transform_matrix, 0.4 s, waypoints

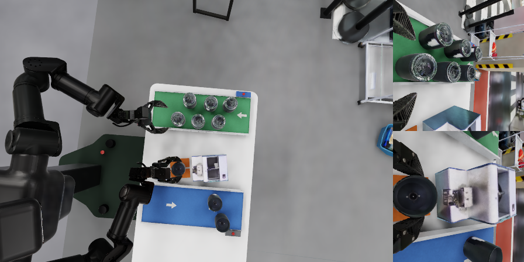R 469 150 64, 70 9 -71, 12 -99 0, 69. L 397 397 147, 81 14 -57, 18 -98 0, 94. Camera 542 259 1283, -2 8 -100, 99 11 -1
right matrix: 0.702 0.119 0.702 0.469 0.082 -0.993 0.086 0.150 0.707 -0.003 -0.707 0.064; gripper: 0.069
left matrix: 0.563 0.178 0.807 0.397 0.104 -0.984 0.145 0.397 0.820 0.003 -0.573 0.147; gripper: 0.094

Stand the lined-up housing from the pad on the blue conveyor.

right matrix: 0.700 0.117 0.705 0.475 0.084 -0.993 0.082 0.136 0.710 0.002 -0.705 0.102; gripper: 0.028
left matrix: 0.563 0.174 0.808 0.412 0.101 -0.985 0.141 0.398 0.821 0.003 -0.572 0.131
